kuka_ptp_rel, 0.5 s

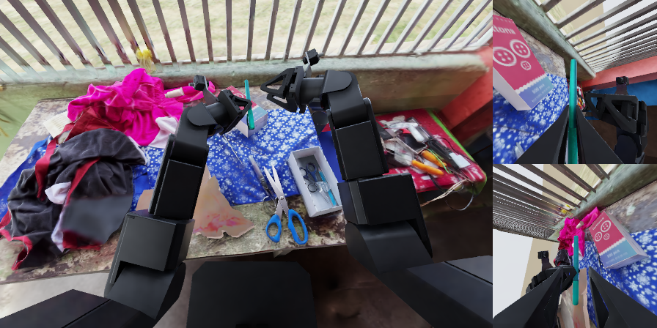R joints -27 4 10 -87 -70 -12 67, 633 -31 373, 40 85 -34, 21 -44 -87, 40. L joints 15 1 -12 97 61 20 -47, 615 24 347, 68 -67 -29, -10 -48 87, 10. Torso joints 0. Base. Camera 220 23 718, 50 0 -86, 0 -100 0

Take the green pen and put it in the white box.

R: PTP_REL {A1 -0.57, A2 0.08, A3 0.91, A4 2.11, A5 -0.09, A6 0.80, A7 -1.77}
R: GRIP(39.9)
L: PTP_REL {A1 0.10, A2 -0.01, A3 -0.01, A4 -0.12, A5 0.17, A6 0.13, A7 0.12}
L: GRIP(4.6)
